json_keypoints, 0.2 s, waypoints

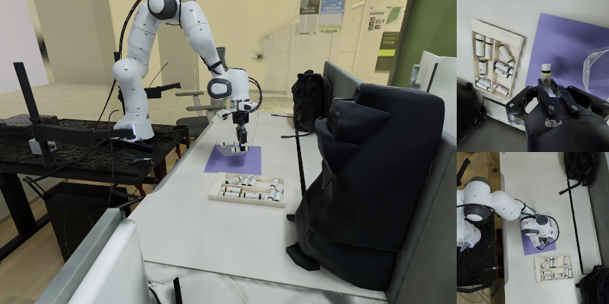R 547 -101 99, 9 -16 -98, -31 93 -18, 22. Camera 682 -1194 570, -16 90 -41, 98 18 0
{"arm": {"points": [536.2, -82.0, 217.4, 553.4, -121.0, 103.2, 540.2, -81.3, 95.6]}}

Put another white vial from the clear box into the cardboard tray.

{"arm": {"points": [589.9, -183.9, 218.9, 596.1, -204.0, 100.4, 592.2, -184.3, 98.5]}}
